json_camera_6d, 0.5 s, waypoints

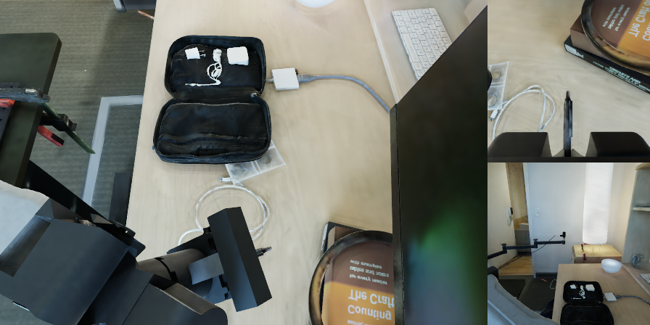R -37 151 452, 58 5 81, 33 90 -29, 7. Camera 542, 1 -46 -89
{"arm": {"position": [-0.037, 0.151, 0.452], "rotation": [0.742, -0.434, -0.510, 0.329, 0.900, -0.288], "gripper": 0.007}}

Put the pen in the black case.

{"arm": {"position": [-0.012, 0.131, 0.386], "rotation": [0.611, -0.545, -0.573, 0.356, 0.837, -0.416], "gripper": 0.000}}
